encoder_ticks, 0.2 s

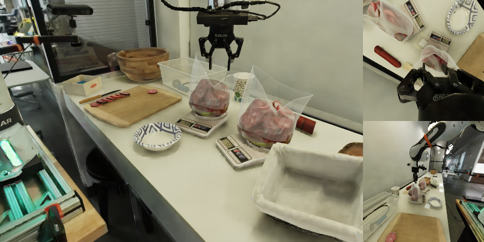R joints -1 24 -17 -104 8 128 -54, 619 -180 204, 0 0 -100, -52 85 0, 58. Camera 1 -667 416, 59 66 -47, 73 -68 -3
2033,2322,1859,862,2144,3507,1437,58

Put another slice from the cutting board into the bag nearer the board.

2056,2244,1852,844,2114,3450,1470,57
